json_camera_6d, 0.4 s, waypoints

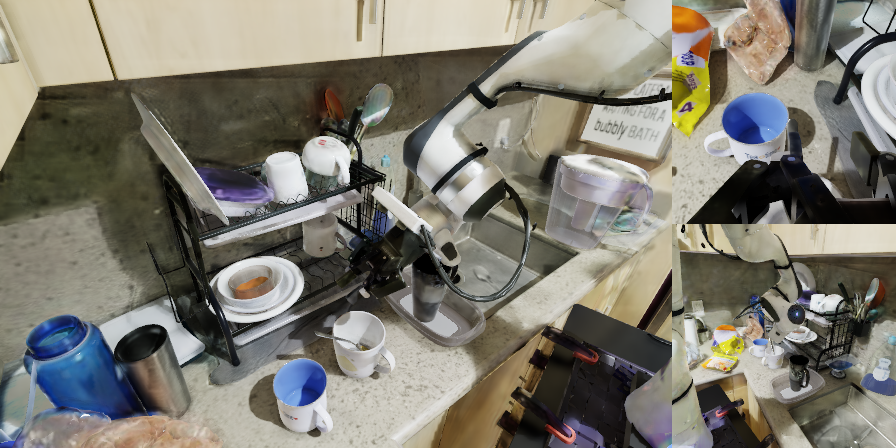R 22 122 637, -77 63 1, -38 -48 79, 42. Camera 791, -1 -86 -52
{"arm": {"position": [0.022, 0.122, 0.637], "rotation": [-0.505, -0.607, -0.614, -0.382, -0.480, 0.789], "gripper": 0.042}}

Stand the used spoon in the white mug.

{"arm": {"position": [0.027, 0.125, 0.631], "rotation": [-0.489, -0.622, -0.611, -0.391, -0.470, 0.791], "gripper": 0.042}}
